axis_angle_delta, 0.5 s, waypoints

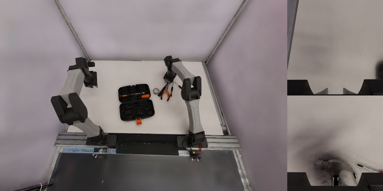R 482 -181 14, 24 -17 -96, -54 -84 2, 31. L 348 386 128, 39 6 -92, 14 -99 0, 30. Camera -123 14 843, 49 1 -87, 2 -100 0

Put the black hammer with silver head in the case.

right position: -0.1 -0.2 0.7; gripper: 0.0
left position: 0.0 0.0 0.0; rotation: -0.38 -0.36 0.85 0.1; gripper: 3.0
